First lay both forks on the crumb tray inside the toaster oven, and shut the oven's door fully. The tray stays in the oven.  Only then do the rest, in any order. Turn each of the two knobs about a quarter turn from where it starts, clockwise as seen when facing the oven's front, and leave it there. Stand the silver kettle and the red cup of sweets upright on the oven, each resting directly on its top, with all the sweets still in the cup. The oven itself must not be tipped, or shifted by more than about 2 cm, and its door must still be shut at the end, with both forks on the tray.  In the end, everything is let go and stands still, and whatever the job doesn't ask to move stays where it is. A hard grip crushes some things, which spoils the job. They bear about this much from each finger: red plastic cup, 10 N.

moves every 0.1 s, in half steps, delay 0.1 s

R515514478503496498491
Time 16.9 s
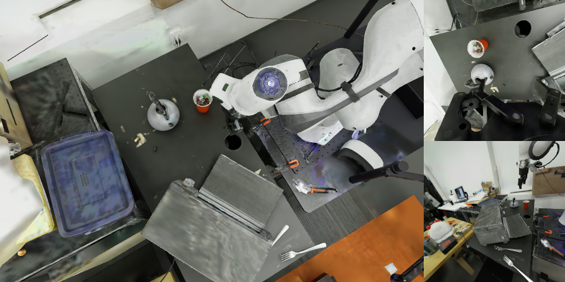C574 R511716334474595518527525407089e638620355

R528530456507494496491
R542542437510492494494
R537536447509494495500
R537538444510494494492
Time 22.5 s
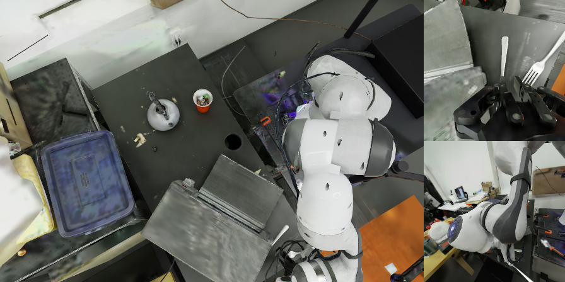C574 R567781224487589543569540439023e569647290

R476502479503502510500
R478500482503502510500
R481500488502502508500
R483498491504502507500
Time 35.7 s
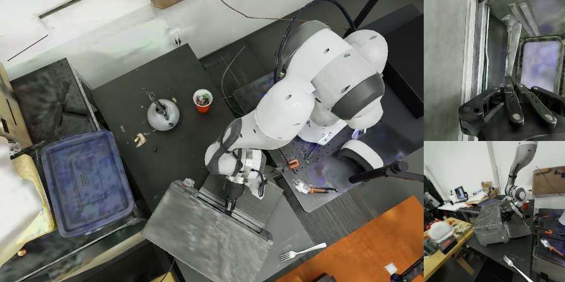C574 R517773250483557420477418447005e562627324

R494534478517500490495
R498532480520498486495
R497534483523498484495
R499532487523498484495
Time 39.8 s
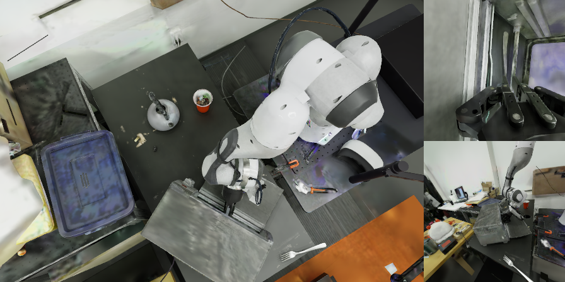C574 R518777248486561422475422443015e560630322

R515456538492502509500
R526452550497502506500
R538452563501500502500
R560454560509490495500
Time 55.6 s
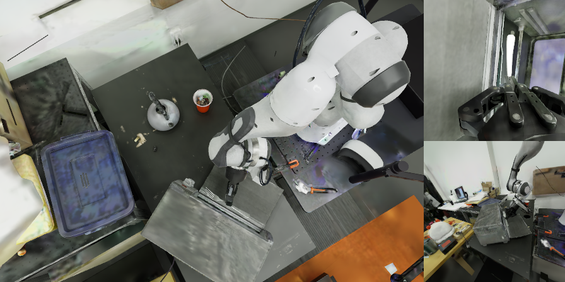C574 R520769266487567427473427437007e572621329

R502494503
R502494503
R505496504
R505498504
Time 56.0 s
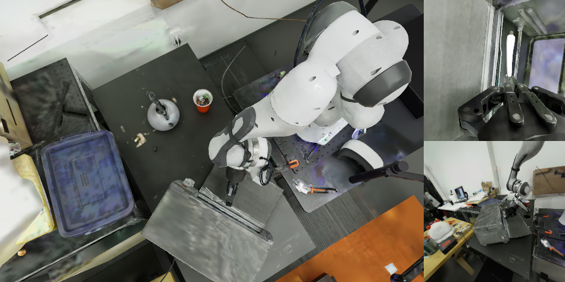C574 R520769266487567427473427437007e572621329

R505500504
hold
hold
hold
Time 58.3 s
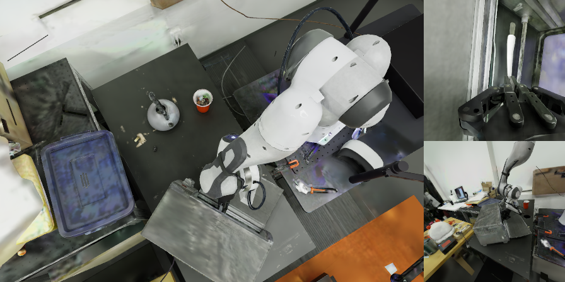C574 R513776254493576436468437429007e565628320

R488530484514502492514
R490528490510502497510
R492526493506502499509
R493524495505502497500
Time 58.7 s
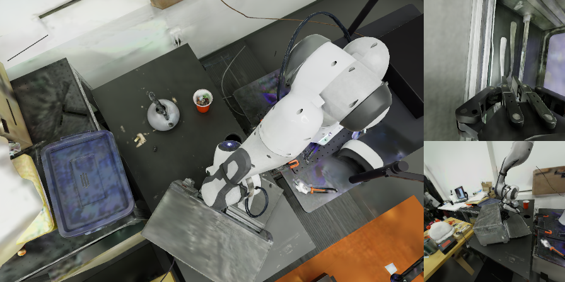C574 R513777252495580440466442426016e564628318

R493524495
R494520494
R495516496
R496510498
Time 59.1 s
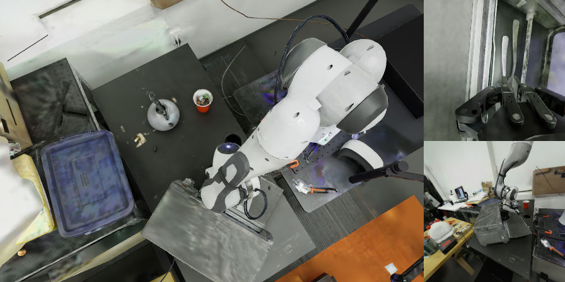C574 R512779252496581442465444425016e563630317

R496502500
R497496502
R498494504
R499494503
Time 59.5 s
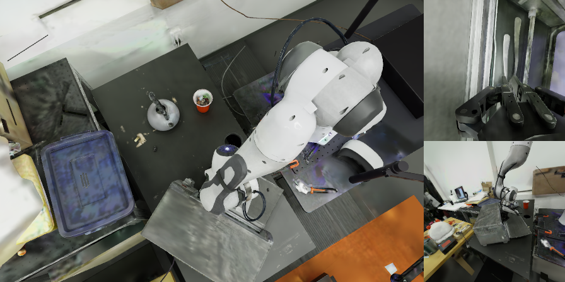C574 R512781251496581442465445425016e562631316

R503494501
R504494500
R504494500
R503494501
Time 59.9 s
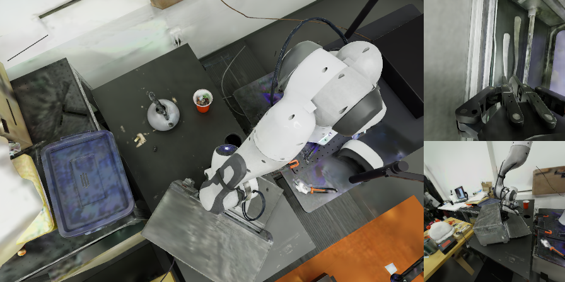C574 R511781251496581442465444425016e562631316

R503494501
R503494501
R504494502
R504496502
R504498502
R505500504
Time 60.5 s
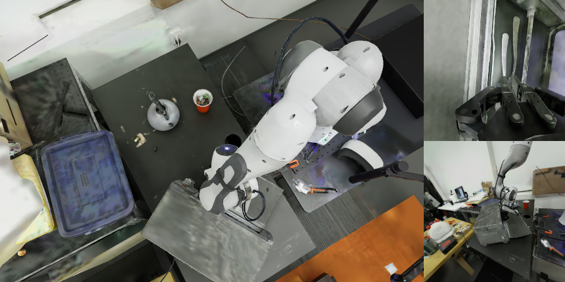C574 R511780251496581442465444425016e562631317

R504500502
R504500502
hold
hold
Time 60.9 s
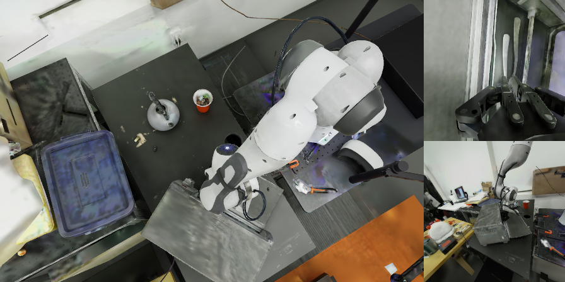C574 R512780252496581442465444425016e562631317

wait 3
R500496500493500504500
R501492502488500507500
R502488503483500510500
R499484507480500514500
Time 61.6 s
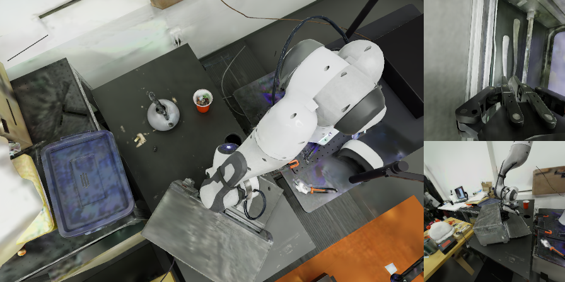C574 R512780251495580440466442426016e562630317

R498482508478500515500
R497480511477500516500
R500474512478500515500
R502472515480500514500
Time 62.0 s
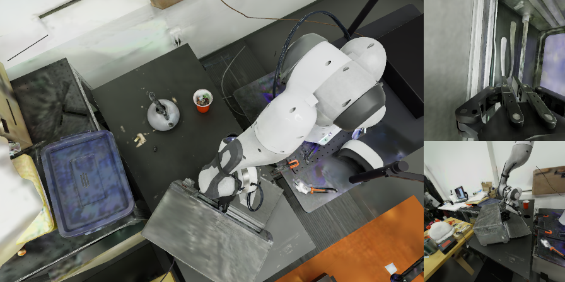C574 R513778252491573433469434432016e563629319

R504468519482500513500
R505464520484500512500
R509464527488502511500
R512464533492502509500
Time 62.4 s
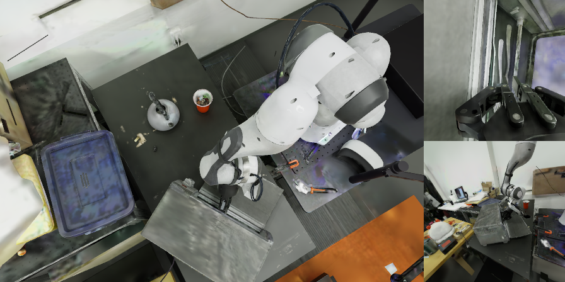C574 R515774255489567427472427437016e564627323

R521466548496502505500
R528468562499502503500
R525474580500508491500
R520478592496514481500
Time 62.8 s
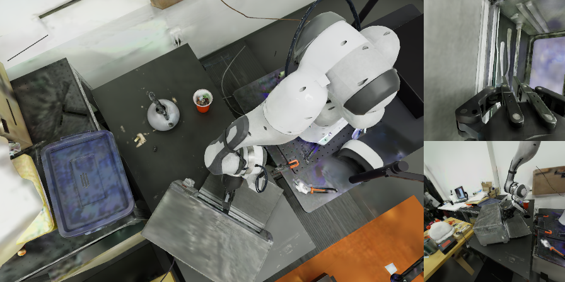C574 R518771261488567427472427438016e569623327

R509482573495514482500
R500486576492520474490
R495490576488526467490
R491492586487530461493
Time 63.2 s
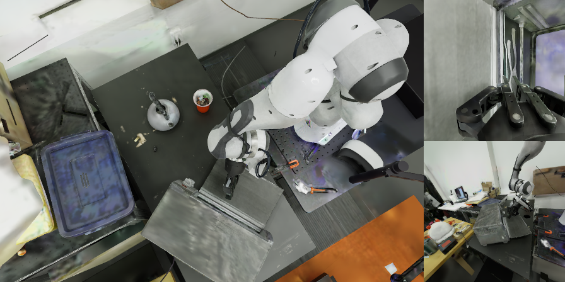C574 R520770274489567427460430441010e572620332

R486494593487534457500
R486494597487534457500
R485494596486536455500
R486496593486536455494
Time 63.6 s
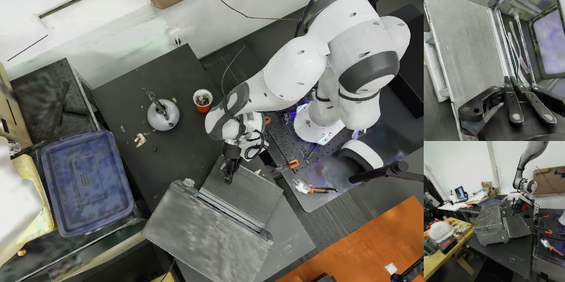C574 R519770288492566425437438453006e571620338

R488500592486534455494
R490506588488534454495
R492514587489534453500
R498526582493532451500
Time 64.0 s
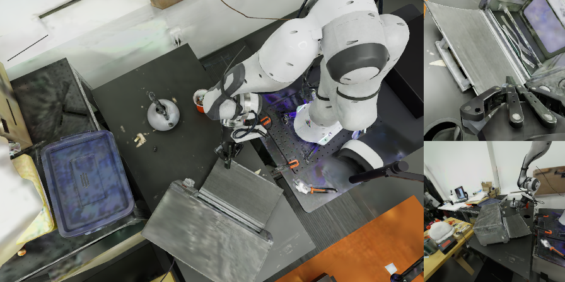C574 R518769302493563423418452469000e570620343

R502536580495530450500
R505550566497526451500
R506558554499522454500
R503560542501518461500
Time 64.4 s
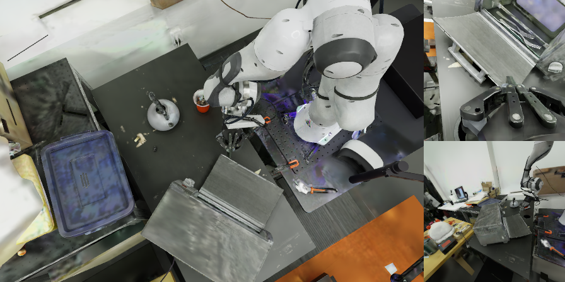C574 R521772312496563423405472483000e567621347

R500558532499514466500
R498552524500510472500
R494544522501508477500
R493538520501506481500
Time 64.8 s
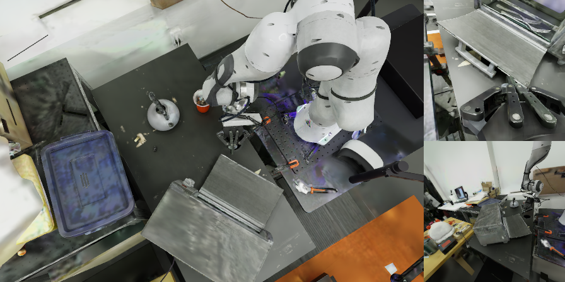C574 R524779316501564423401488489000e561625347

R490534519500506484500
R489530518499504487500
R489530518499504487500
R490530519499504487500
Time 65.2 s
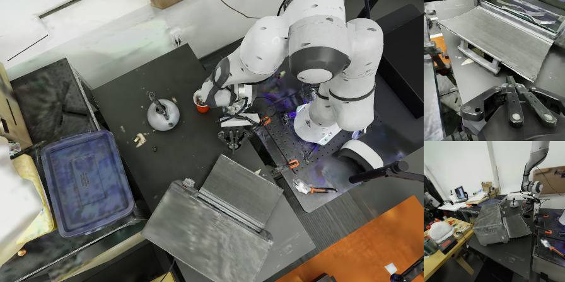C574 R526782317504565424400495491000e557627347

R488526516499504489500
R487520514499504494500
R486516512
R484512512
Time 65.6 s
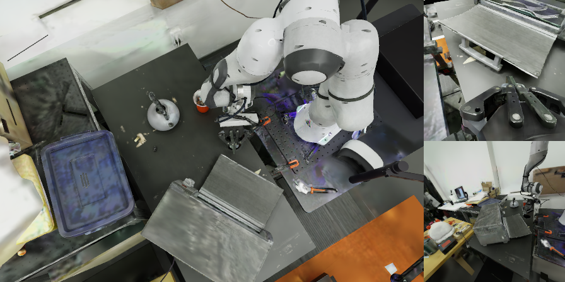C574 R527784318505565424400499493000e555629347

R483512510
R483512510
R484512509
R490510506
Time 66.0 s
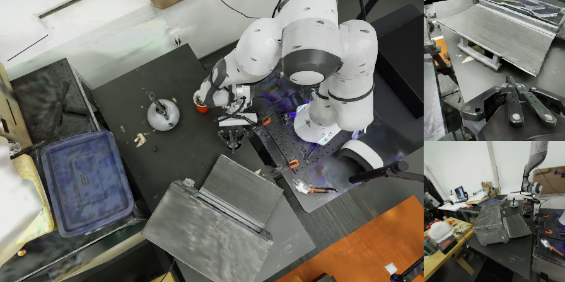C574 R525784319505565424400500493000e554629347

R495506503
hold
hold
R502496499
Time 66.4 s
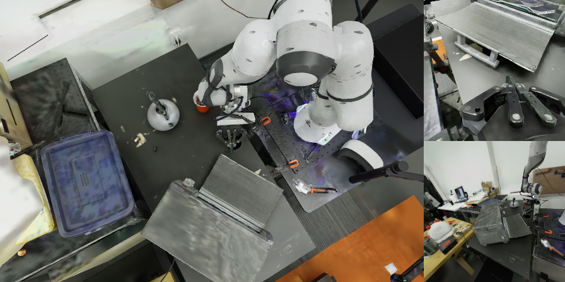C574 R524786320505564423400500494000e552631347

R502496499
R502496499
R502496499
R502496499
R502496499
R502496499
R502496499
R497510483
R495526466
R489530449
R485536437
R485514449
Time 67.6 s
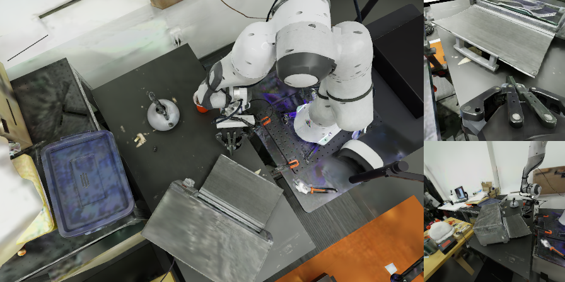C574 R524786316505563422400500494000e552631346

R487492466503500501500
R485464478503504501500
R480438481501506502500
R478414473499508503500
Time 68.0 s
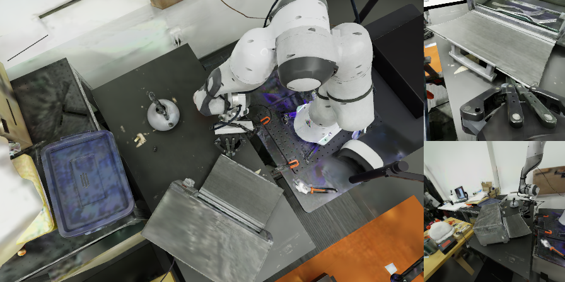C574 R522785310506562422400501494000e553631344

R481398463497506502500
R482394448494506501500
R482396439494506501500
R478404430494508501500
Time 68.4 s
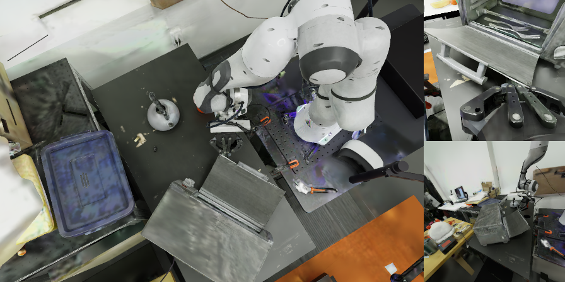C574 R517772306502560420400500497000e562624345

R475412424493508499500
R471422417491510500500
R465432414491510500500
R463444411491510500500
